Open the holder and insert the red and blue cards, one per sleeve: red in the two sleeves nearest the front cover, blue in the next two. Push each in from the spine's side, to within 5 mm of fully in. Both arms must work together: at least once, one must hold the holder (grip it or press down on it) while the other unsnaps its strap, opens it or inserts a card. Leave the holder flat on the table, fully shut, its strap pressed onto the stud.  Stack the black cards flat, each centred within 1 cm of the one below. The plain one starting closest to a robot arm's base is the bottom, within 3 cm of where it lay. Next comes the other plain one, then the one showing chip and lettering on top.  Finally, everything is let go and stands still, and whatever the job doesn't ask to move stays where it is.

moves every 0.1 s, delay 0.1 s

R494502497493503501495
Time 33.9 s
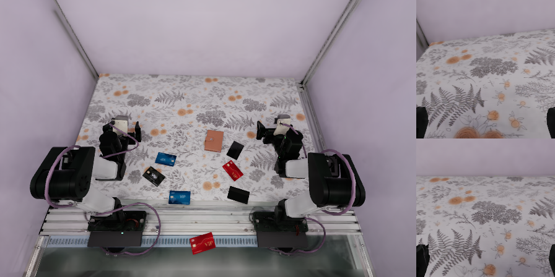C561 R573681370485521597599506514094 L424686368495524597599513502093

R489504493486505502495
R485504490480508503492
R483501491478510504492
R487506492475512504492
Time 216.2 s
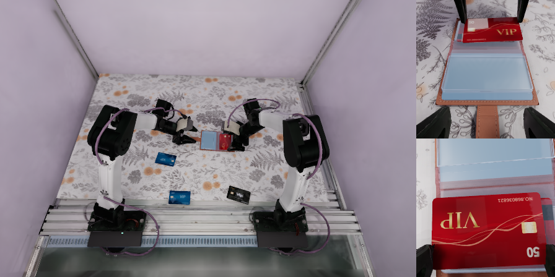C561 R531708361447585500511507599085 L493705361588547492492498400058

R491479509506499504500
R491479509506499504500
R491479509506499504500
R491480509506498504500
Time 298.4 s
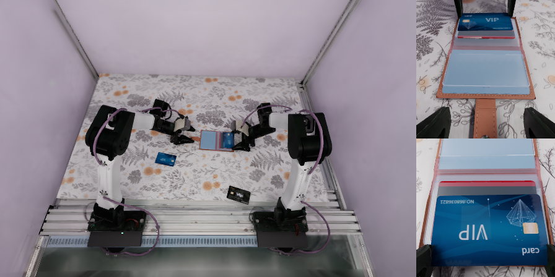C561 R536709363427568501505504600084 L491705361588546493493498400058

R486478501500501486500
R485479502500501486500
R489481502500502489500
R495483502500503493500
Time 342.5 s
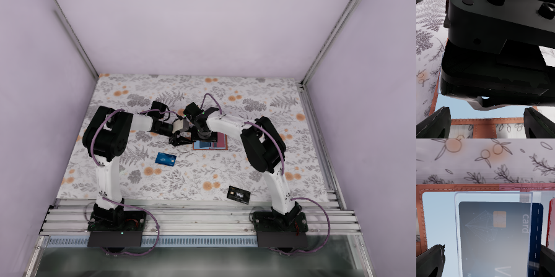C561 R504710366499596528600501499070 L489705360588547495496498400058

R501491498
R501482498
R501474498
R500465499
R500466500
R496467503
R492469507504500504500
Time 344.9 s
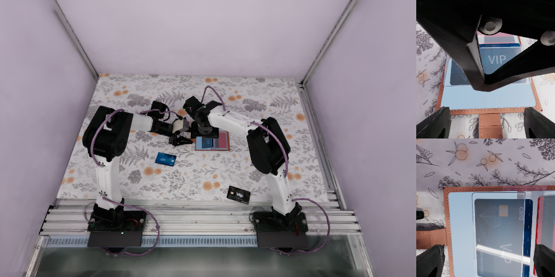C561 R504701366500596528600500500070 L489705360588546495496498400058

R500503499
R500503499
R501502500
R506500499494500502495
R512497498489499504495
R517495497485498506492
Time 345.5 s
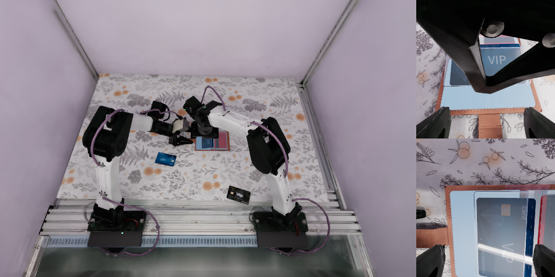C561 R504701365498597526600502500068 L489705360589546495496498400058

R520491497482498507492
R517487496482497509492 L510499499500498500500
R514486494481496510495 L519498499500497500500
R520496491485496508500 L524498499500496500500
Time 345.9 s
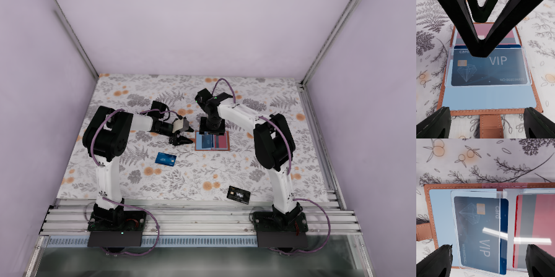C561 R511699367491599513600509499058 L490705360589546496496497400058

R524504490489496506500 L526499499501495501500
R526509490493497505500 L521499502502494502500
R517504491496497504500 L511500506502494503500
R511494499501498506500 L504500508502494503500
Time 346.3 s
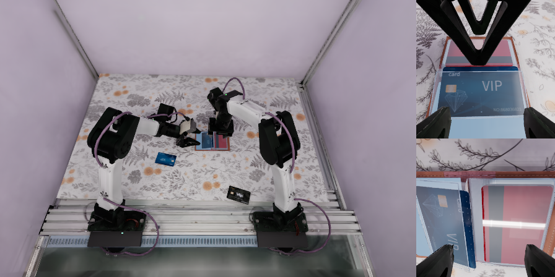C561 R519704365487599499599513499056 L498704358590544495497496400058

R506487505504498507500 L500500507502495503500
R507488504504498506500 L499501506503496503500
R509490504503499505500 L498501505503497503500
R508492503502499504500 L498502504503497503500
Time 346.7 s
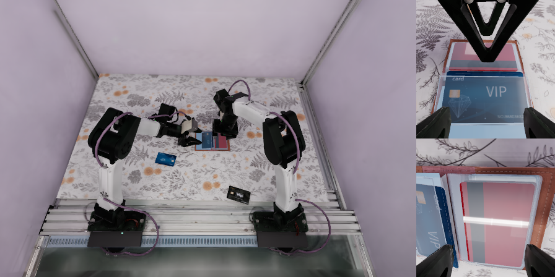C561 R523704364484599499599516500056 L499704359590544497499496400058

R506492501502499504500 L498501503502498503500
R506491501502499504500 L499500501502498502500
R506491502502500504500 L500498501
R504489503502500504500 L500497500
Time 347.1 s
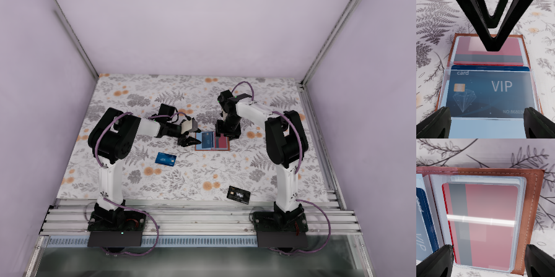C561 R526706364483598499598517500056 L498705360589547500501497400058

R502489503502500504500 L501495500
R499489501502499503500 L501495501
R498489500502499503500 L501497500
R498488500502500503500
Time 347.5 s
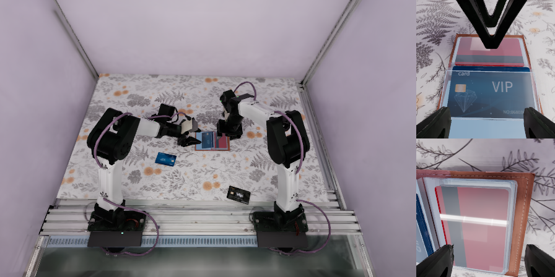C561 R527706365481598499598519500056 L498705360588547501502498400058

R498488500502500503500
R499489501
R499493501
hold
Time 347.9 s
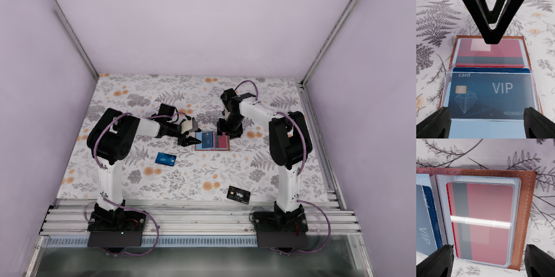C561 R526703365479598501598521501056 L498704360588547501502499400058

R501502500
R501503499
R501503499
R501503499
R501502499
R501502499
R501502499
R501502499
R501502499
R500502500 L504504499
L507507499
L510510499
L511514499
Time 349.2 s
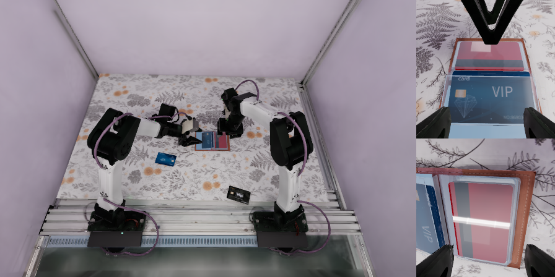C561 R527702365478598501598522501056 L500704360589546501501499400058

L507518500
L502522501497499502500
L499523502497498502500
L498522503498498502500
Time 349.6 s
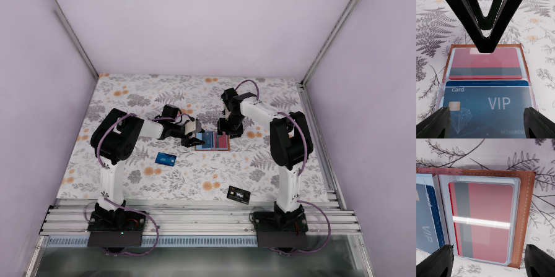C561 R527702365478598501598522501056 L502705359589545500500500400058

L498519503498498502500
L497517502498499502500
L494516501498499503500
L492515501498499503500
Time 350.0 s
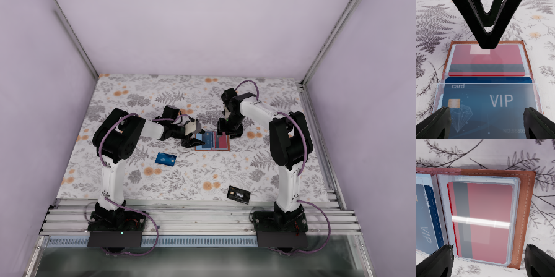C561 R527703365479598501598521501056 L503706360590544500500500400058

L489516501498499503500
L488516500498499503500
L485516499498499503500
L483517499497499503500
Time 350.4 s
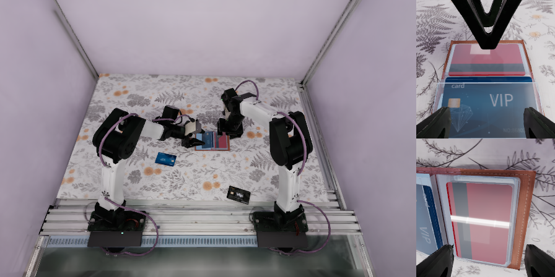C561 R527703365479598501598521501056 L502707360590545500500500400058

L485515499497499502500
L485513499497500502500
L485513498497500502500
L487513497497500502500
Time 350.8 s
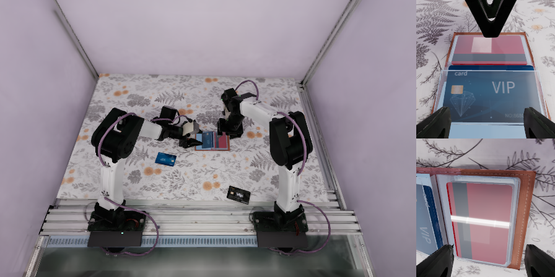C561 R527703365479598501598521501056 L500708360589545501501500400058

L489512497497500501500
L492510496497501501500
L493509497
L493509498
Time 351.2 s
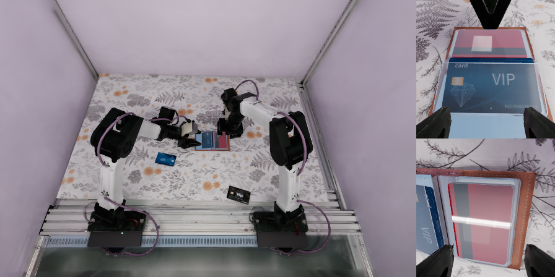C561 R526703365479598501598521501056 L498709360589546501502500400058

L493509498
L494508499
L497507499
L499506498
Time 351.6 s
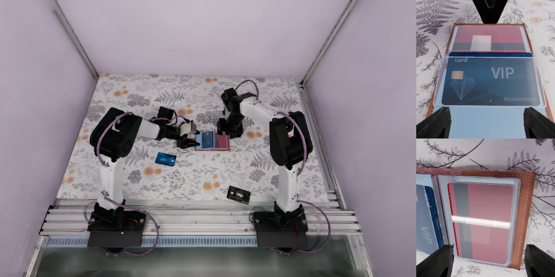C561 R526703365479598501598521501056 L497709360589546501501499400058

L501503499
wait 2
L504495502
L508488502
L512488503
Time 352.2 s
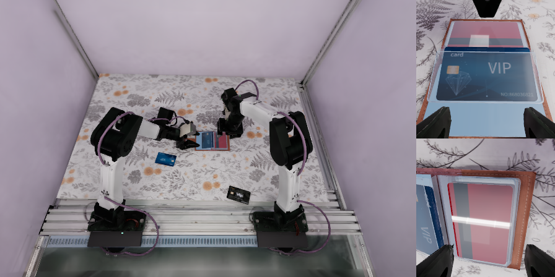C561 R526703365479598501598521501056 L496710359589546499500497400058

L516489503
L519490503
L519491503
L516493505
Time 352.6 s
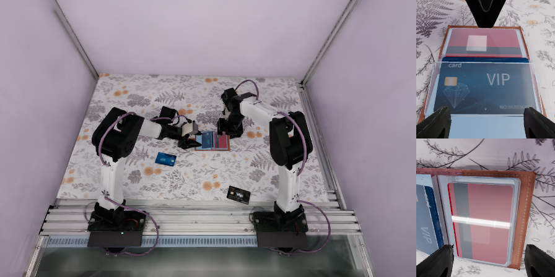C561 R526703365479598501598521501056 L499709359589546497499496400058

L511497508503497501500
L507501508503497501500
L505502508503497501500
L505503508504497501500
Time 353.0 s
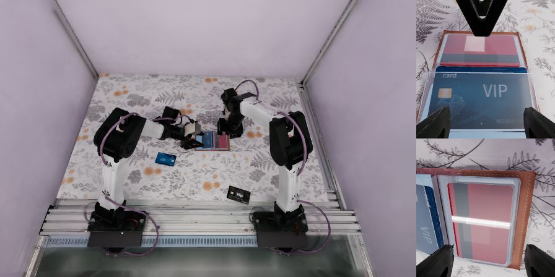C561 R526703365479598501598521501056 L502709358589546497499495400058

L504506507503497501500
L504505507503497501500
L503505506502497501500
L503505504501497502500
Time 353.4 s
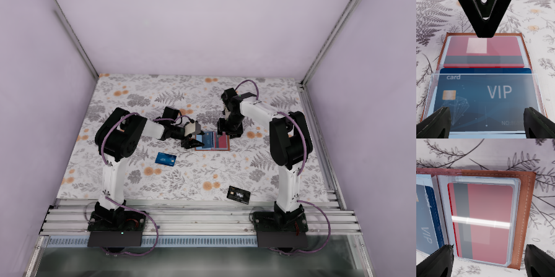C561 R526703365479598501598521501056 L502709359589545498498498400058

L502505504500497502500
L502505503500497502500
L502505503500497502500
L502505503500497503500
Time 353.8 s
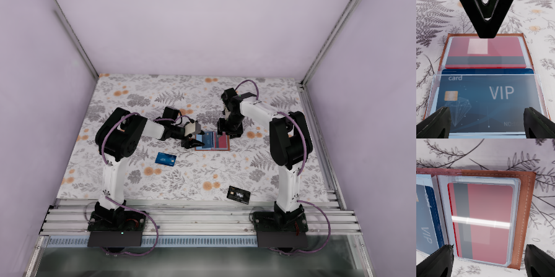C561 R526703365479598501598521501056 L502709360590544498499498400058

L501505502500497503500
L500505501499498503500
L500505500
L499505499
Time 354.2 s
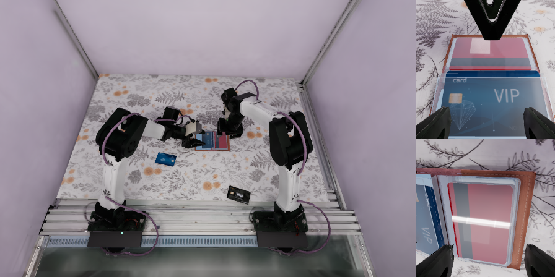C561 R526703365479598501598521501056 L503709361589545500500499400058

L499504498
L499504498
L499504498
L499504498
L499504498
L499504498
L497504498
L494504498
L492504498
L489505498
L487505498
L484505497
L485505497
L483506496
L480507496
L480506496
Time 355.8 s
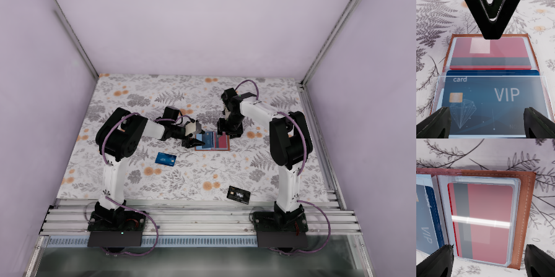C561 R526703365479598501598521501056 L502709361589545500500500400058

L482506496
L485505495
L487505495
L487505495
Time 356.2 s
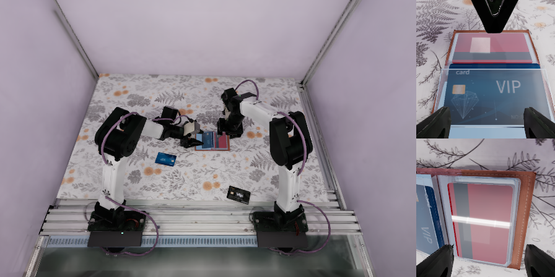C561 R526703365479598501598521501056 L501709361589545500500500400058

L487505495
L488505495
L492503495
L497500495
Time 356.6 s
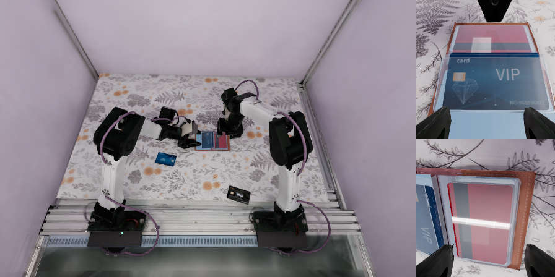C561 R526703365479598501598521501056 L498711361589545500501500400058

L497500496
L497501496
L498501498
L499501498
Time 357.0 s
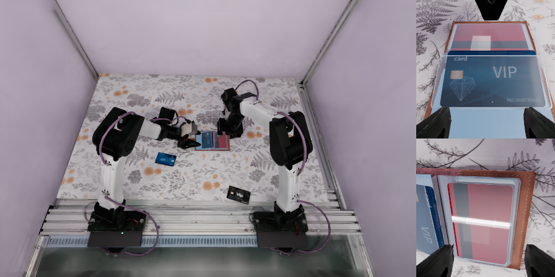C561 R526703365479598501598521501056 L498711360589546500500500400058

hold
hold
R496500500505501496495 L497496499
R492500501510501492495 L494492499499500502500
R490500503515502489492 L489492499
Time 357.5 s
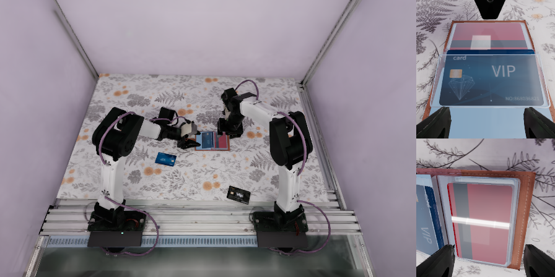C561 R527703365480598502598520501053 L497710360588547500500499400058

R486500502518502487492 L486493500500500503500
R487496503520503487492 L490497502
R489492508523504487492 L495500503503501500500
R491492510519504491492 L500502504504501499500
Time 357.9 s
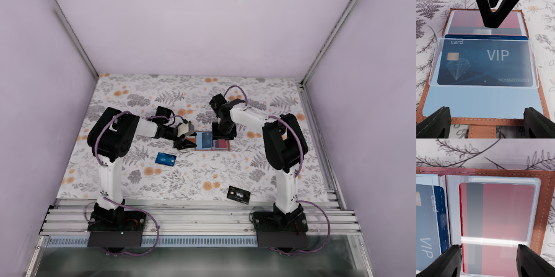C561 R522705364492599513600507504043 L493710359587550499501495400058

R492494509514504495492 L502504504503501499500
R493497508509504498492 L502504505503500498500
R494500506507503499492 L502503505503500498500
R492501504505502499492 L502503505
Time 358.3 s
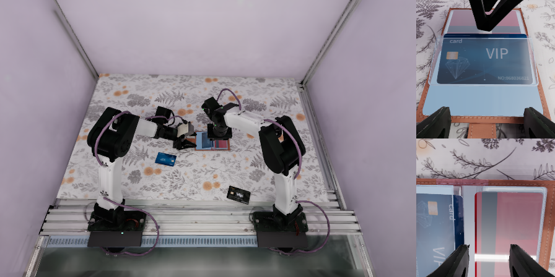C561 R519705365498597523600501503032 L493711359586550499501497400058

R493504503504501500492 L502503505
R494507503504501499492 L502503505
R496509504503501499492 L502503505
R497512503503501499492 L502503504
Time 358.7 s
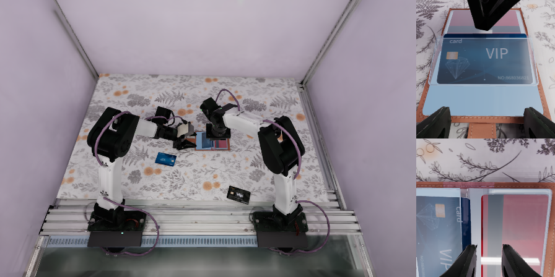C561 R517705365498597525600501502020 L493711359587550499501497400058

R497510502502501499492 L502503504
R498507502503501499493 L502503504
R499506500502501499494 L502503503
R499506500502501499495 L502503504
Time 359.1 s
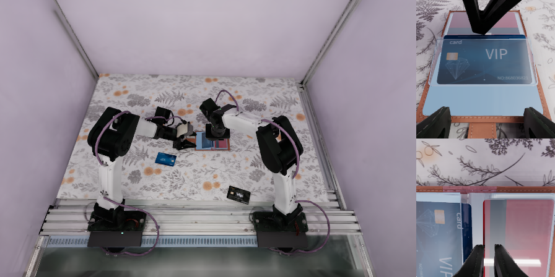C561 R517706366498597525600501502009 L493711359588548498500497400058

R499506500502500499495 L502503504
R499506499 L502503503
R500506499 L502503503
R501505498 L502503503
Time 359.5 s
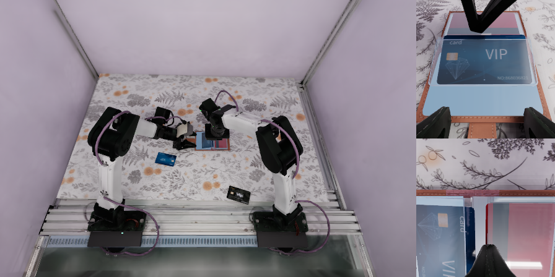C561 R516707366498596527600502502000 L493711359588548498500497400058

R501503499 L502503503
L502503503
L502503503
L502503503
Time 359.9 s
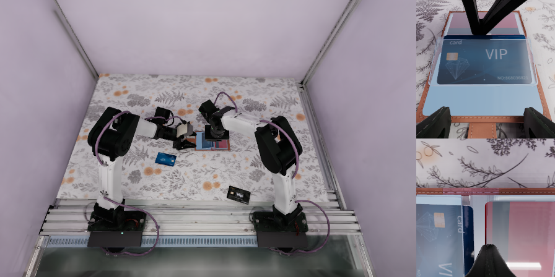C561 R517708366499596527600501502000 L493711359588548498500497400058

L502503503
R497500499 L502503503
R494500499 L502503503
R491501499 L502503503
R490500500 L502503503
R488501500 L502503503
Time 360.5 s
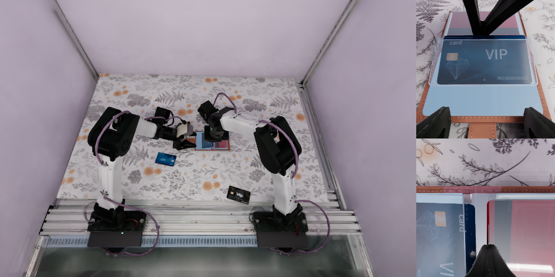C561 R516708366500596528600500502000 L493711359588547498500497400058

R488502501 L502503503
R488502500 L502503503
R488503500 L502503503
R488499502 L502503503
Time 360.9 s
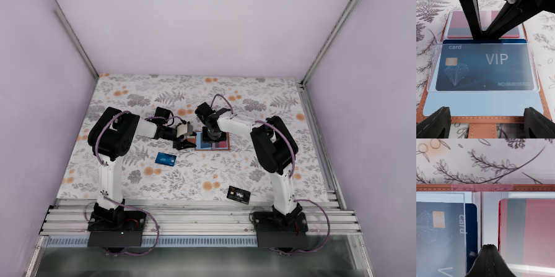C561 R514710365501596527600498502000 L493711359588547498500497400058

R487498502 L502503503
R487499502 L502503503
R487500501 L501503503
R488500501 L501503504
